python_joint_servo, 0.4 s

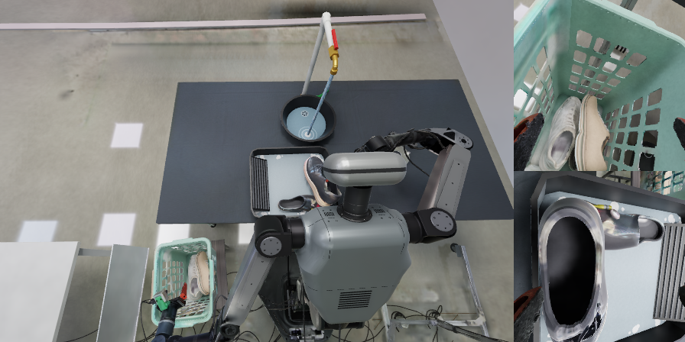R joints 36 137 -38 5 -64 -88, 240 -82 214, -26 43 -86, -3 89 46, 90. L joints -82 21 -121 -10 90 76, -168 646 26, 75 3 -66, 29 -92 28, 91. Camera -67 288 1166, 36 -2 -93, -6 -100 0
right.servo_j([0.625, 2.399, -0.667, 0.080, -1.109, -1.535])
right.gripper.move(0.090)
left.servo_j([-1.427, 0.361, -2.109, -0.177, 1.574, 1.325])
left.gripper.move(0.091)

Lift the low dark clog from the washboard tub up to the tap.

right.servo_j([0.625, 2.398, -0.667, 0.077, -1.109, -1.535])
right.gripper.move(0.091)
left.servo_j([-1.389, 0.423, -2.038, -0.192, 1.557, 1.319])
